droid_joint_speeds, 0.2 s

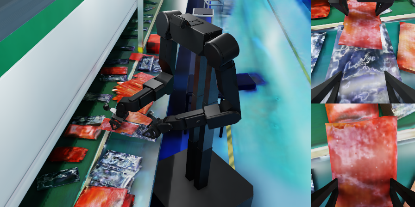R joints -5 -2 16 -82 -7 -67 64, 467 -204 80, 21 -24 -95, -79 -62 -1, 78. L joints -14 -4 -32 87 -11 -18 -16, 353 -66 81, 52 -65 -56, -79 -62 0, 68. Torso joints 0. Base. Camera 1058 1139 1225, -44 -70 -56, -84 54 0

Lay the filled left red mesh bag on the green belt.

[0.00, 0.00, 0.00, 0.00, 0.00, 0.00, 0.00, 0.64, 0.14, 0.14, -0.03, -0.16, -0.03, 0.02, -0.05, 0.72, 0.000, 0.000, 0.000, 0.00]
